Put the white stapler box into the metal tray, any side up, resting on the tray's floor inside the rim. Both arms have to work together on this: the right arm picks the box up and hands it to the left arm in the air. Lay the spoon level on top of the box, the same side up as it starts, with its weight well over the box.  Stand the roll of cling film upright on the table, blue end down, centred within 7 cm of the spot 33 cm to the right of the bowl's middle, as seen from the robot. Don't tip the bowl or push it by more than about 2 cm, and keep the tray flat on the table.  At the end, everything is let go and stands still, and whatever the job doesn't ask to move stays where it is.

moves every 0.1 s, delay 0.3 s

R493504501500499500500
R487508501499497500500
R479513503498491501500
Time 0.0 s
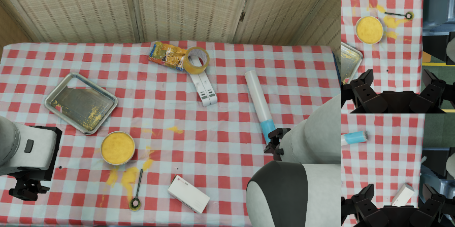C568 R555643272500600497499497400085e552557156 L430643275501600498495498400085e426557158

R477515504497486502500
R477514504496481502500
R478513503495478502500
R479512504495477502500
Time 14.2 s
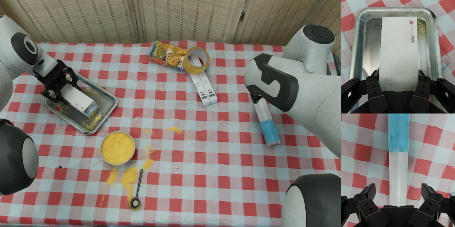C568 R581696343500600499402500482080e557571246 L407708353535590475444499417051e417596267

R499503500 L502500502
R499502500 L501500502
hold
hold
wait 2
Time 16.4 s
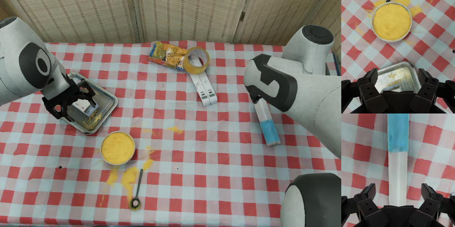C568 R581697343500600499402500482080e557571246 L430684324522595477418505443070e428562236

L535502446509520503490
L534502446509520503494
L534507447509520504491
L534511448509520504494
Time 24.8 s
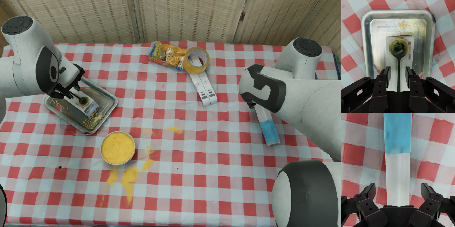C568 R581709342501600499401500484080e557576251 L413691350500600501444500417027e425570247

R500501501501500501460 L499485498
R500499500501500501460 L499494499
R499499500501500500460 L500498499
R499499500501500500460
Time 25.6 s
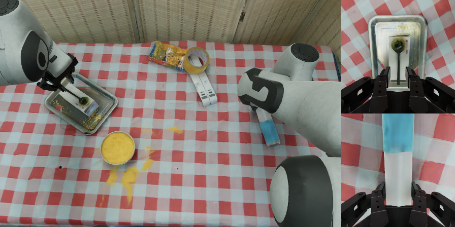C568 R581712343500600500401500484041e557578253 L413679350500600501444500417027e425566242

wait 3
R500492500
R500484500
R499470499503498502490
R499461499505496504490
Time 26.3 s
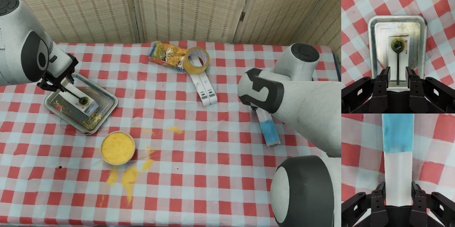C568 R581712343500600500401500484041e558577252 L413679350499600500444500417027e425565242

R496460496511493509490
R493464495515490513490
R490470491518489515490
R488471490519489515490
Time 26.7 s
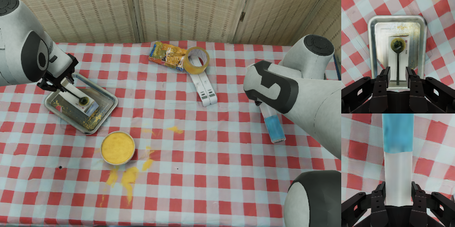C568 R580699343496600506402497479041e559571245 L413679350499600500444500417027e425565242

R483472489519489515490
R480473486519489515490
R478478483519489515490
R477479482519489515490
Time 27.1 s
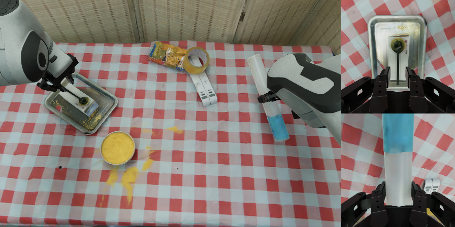C568 R576685340472592527409484461041e564561231 L413679350499600500444500417027e425565242

R476484480518489515490
R475486480519489515490
R475489480519489514490
R475490479519490514490
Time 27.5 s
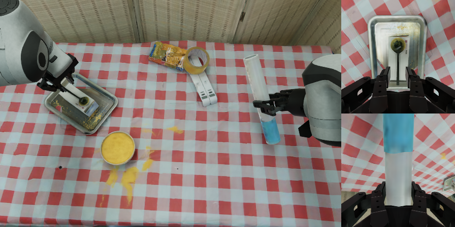C568 R567675332447574542422478441041e565556221 L413679350499600500444500417027e425565242

R475490479518490515490
R475491479519489515490
R476494479519489515490
R476495480518490515490
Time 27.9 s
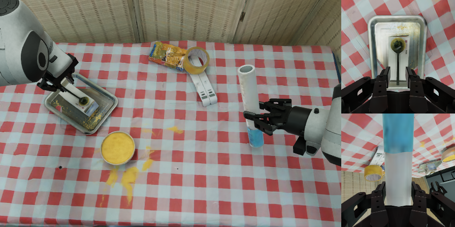C568 R555671322426548547439480424041e566556218 L413679350499600500444500417027e425565242

R476497479517490514490
R476498479517490513490
R477507480512493509490
R479514481508496506490
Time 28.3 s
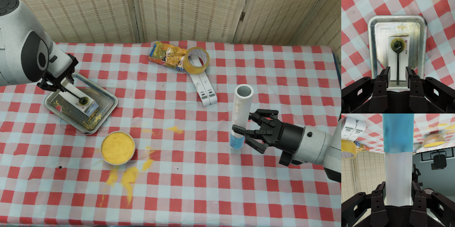C568 R544668312411517542456491411041e573559222 L413679350499600500444500417027e425565242

R487515489504498502490
R495513497
R502507503
R501502502
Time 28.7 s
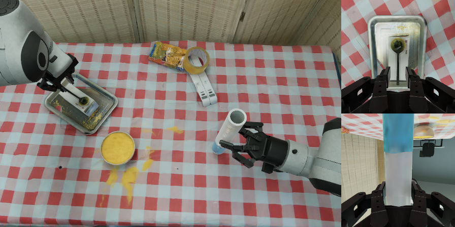C568 R535671303406500534466500406041e579564228 L413679350499600500444500417027e425565242

hold
hold
R501505501
R501510502500501501490
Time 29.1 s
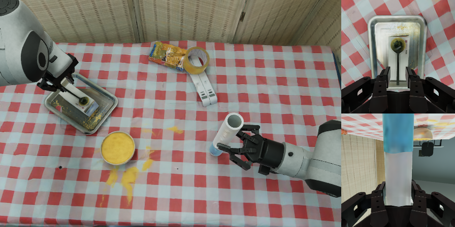C568 R534674302406500534466500406041e581566231 L413679350499600500444500417027e425565242

R501514502
R501514502
R501509502
R500506502
R500504501
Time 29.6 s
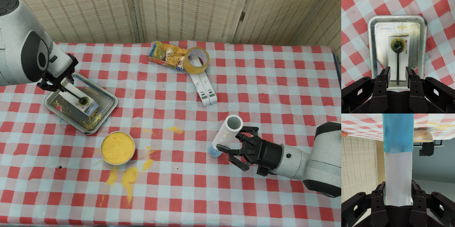C568 R535677302406499535465500406041e582568233 L413679350499600500444500417027e425565242

R501503501
R501503501
R501503501
R500503501
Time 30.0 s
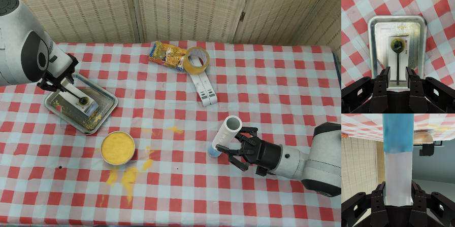C568 R535679303406499535465500406041e583569234 L413679350499600500444500417027e425565242

R500503501
R500503501
R500503501
R500503500500501499540
R500503500500501499540
R500502500500501499540
R499499501500500501537
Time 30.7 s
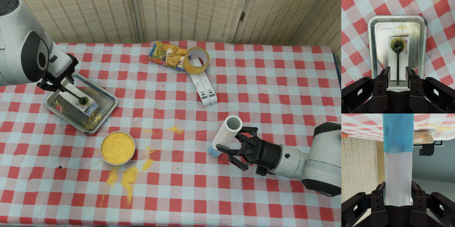C568 R535679303406499534466500406041e583569234 L413679350499600500444500417027e425565242

R506498498500500501527
R513500496500500500518
R525499489500500500509
R532498487
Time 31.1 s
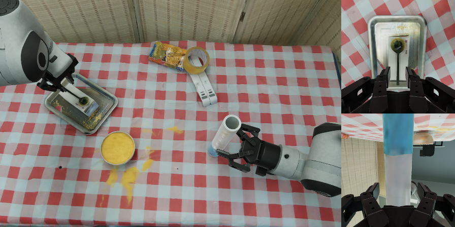C568 R535679303406499535465500406072e584570234 L413679350499600500444500417027e425565242

R535499485
R533499486
R522500490
R515499493
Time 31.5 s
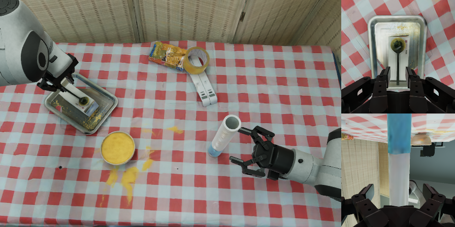C568 R545679299407499536464500407085e586570233 L413679350499600500444500417027e425565242

R505499497
R502499499
hold
hold
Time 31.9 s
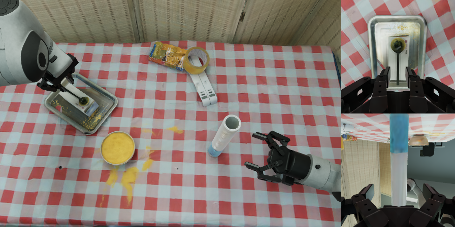C568 R554680296407499535465500407085e590571231 L413679350499600500444500417027e425565242

hold
hold
hold
hold
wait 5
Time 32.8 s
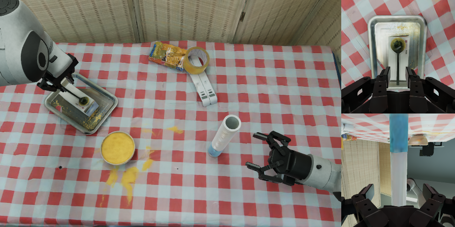C568 R555679296406499535465500406085e590571231 L413679350499600500444500417027e425565242

hold
hold
hold
hold
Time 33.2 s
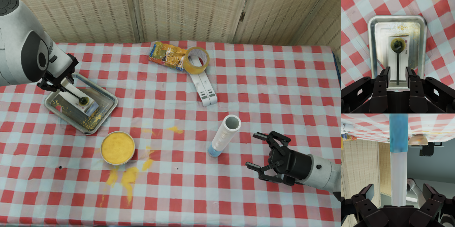C568 R555679296406499535465500406085e590571231 L413679350499600500444500417027e425565242

done
